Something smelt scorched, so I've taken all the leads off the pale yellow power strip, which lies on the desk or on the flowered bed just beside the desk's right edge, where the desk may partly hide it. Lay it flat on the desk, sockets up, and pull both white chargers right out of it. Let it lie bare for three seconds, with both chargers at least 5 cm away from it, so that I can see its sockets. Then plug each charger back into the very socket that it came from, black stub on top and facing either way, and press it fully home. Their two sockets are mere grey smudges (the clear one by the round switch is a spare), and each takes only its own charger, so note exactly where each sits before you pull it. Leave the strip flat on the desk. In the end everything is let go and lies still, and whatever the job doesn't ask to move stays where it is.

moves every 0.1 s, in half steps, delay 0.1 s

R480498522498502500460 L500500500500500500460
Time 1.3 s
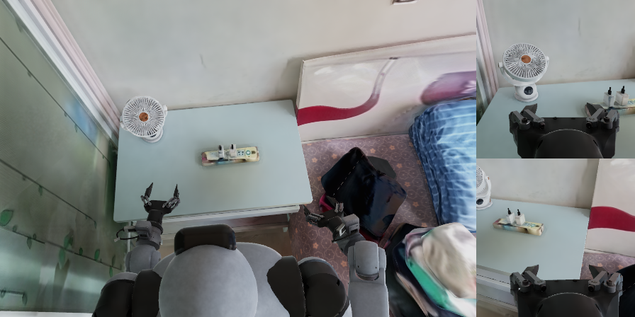C564 R559778345471557577593499536090e573737199 L427778360507529596600497493090e421755197

R458494542496502498460 L500500500500500500460
R459486536500498500464e542514534 L500500500500500500460e456492502
R459488536500498500483e548510537 L500500500500500500460e446490503
R456498541496500498493 L506502499500502502460
R441486552498500500500 L502502500500500500465
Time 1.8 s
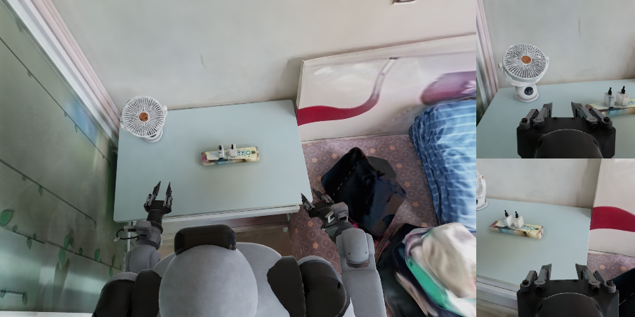C564 R550777355473559576594500533043e584739210 L427778360507528596600498493020e416754197

R459496530e599462564 L500502498500500498481
R459498528 Le458490504
R454496541496500498500 Le454490505
R447494550496502498500e586482632
R463496532
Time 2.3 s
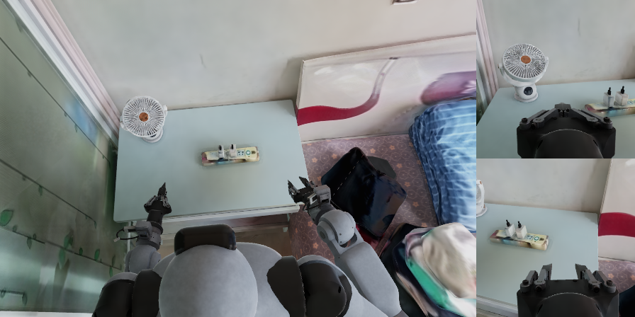C564 R539775366475562574595500532043e605735233 L427778359507528596600497493000e412753197

R461500530496498498500
R454504543494502499500e528508618
R447498552496502498500e521508635 Le476496504
R463500532 Le478496504
R463502532496502498500 L514506515498504502500
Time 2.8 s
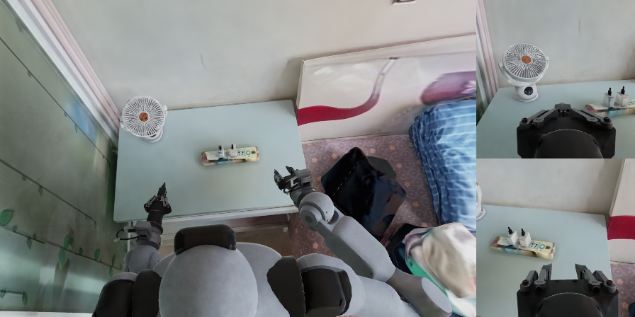C564 R529775375477565573595500531043e612737261 L427778359508528596600497493000e410753199

R451510537492504497500e485522608 L525512528498508502500
R440506546494502499500e478520621 L532510537500510502500
R463504532 L520508524500506500500
R461510530494504499500 L525508530498510500500
R451518535490506497500e453528591 L538516540498514502500
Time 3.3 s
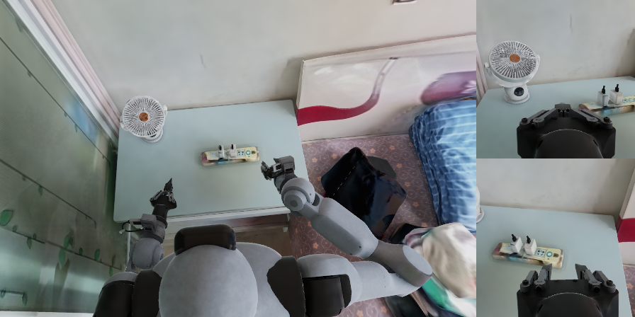C564 R518778383481570569597501526043e606743282 L434782366514531594599498486000e408758206

R438516542492504497500e446524600 L541514550500514502500
R463510530496504496500 L529512533498510500500
R460514524492504499500 L527510533498510502500
R451522529490508497500e447510574 L536516543498512502500
R441524536490508497500e440504584 L541518550500514502500
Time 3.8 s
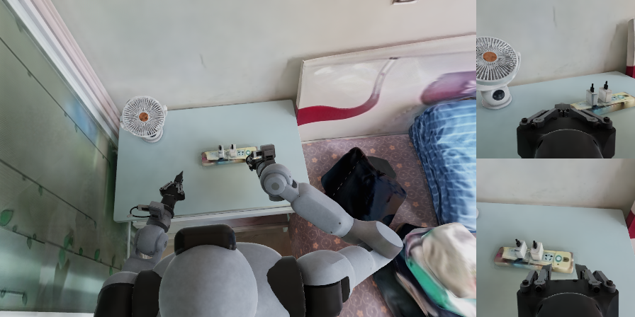C564 R505782391486576564598501521043e593748300 L443786376524532592597498475000e405764218

R464518526492504497500 L527512533500510502500
R464518526492504499500 L525512532498508502500
R457522528490506497500e454488561 L532514537498510502500
R452522525490506497500e458478566 L532512539498512502500
R471514527494506497500 L525512532498510502500
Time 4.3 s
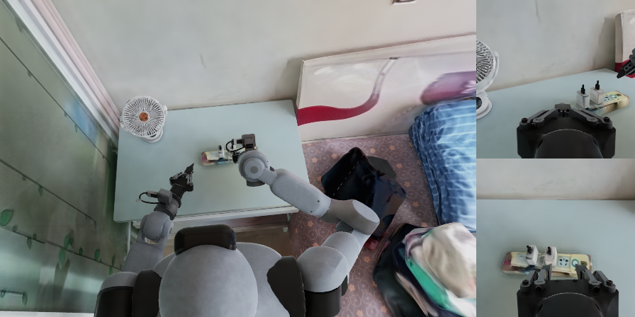C564 R493787398490581558599501516043e582748315 L452790385533534588594499465000e404768230

R481512516 L514506521
R485510512498502498500e491472533 L512508517500504502500
R483510512496502498500e494462541 L514506517
R487506513498502496500 L512504517500504500500
R489508511 L510504515e486500523
